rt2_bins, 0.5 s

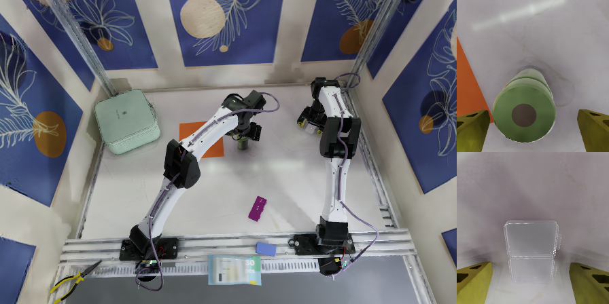R 488 -350 6, -2 1 -100, -54 -84 0, 66. L 408 -50 95, 28 -8 -96, -28 -96 0, 76. Camera -161 -7 925, 51 2 -86, -2 -100 -4

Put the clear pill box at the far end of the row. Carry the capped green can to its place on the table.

0 128 128 128 128 128 128 76 128 128 128 128 128 128 50
